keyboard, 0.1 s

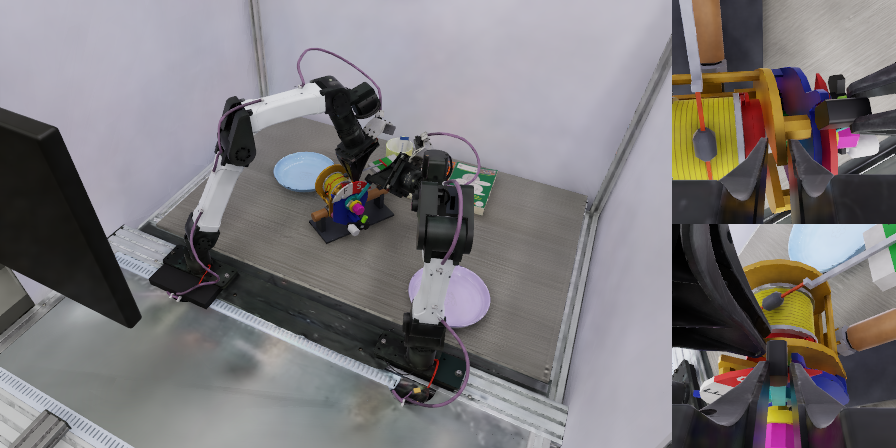R 103 804 1023, -62 15 77, 63 68 37, 12. L 53 815 1045, 38 92 1, 52 -21 -83, 8. Camera 1006, 0 69 73, 100 0 0

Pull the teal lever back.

R> a3 r3 s1 i2 l3 x12 L> x8
